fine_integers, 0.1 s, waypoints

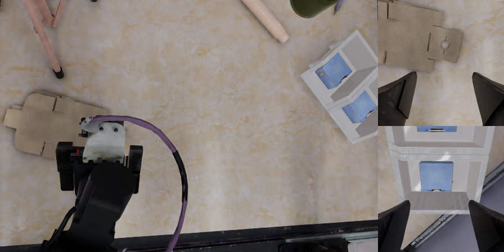R 407 -461 147, 28 25 -93, 65 -76 -1, 83. L 270 226 119, 63 -3 -78, -5 -100 0, 80. Camera 302 199 703, 5 -24 -97, -1 -97 24
40722,-46076,14717,-27686,-10259,-5301,8344,26998,22620,11894,29444,-806,10439,8010

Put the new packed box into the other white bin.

40111,-45943,14929,-27665,-10178,-5061,8446,26923,22631,11841,29409,-860,10573,7969
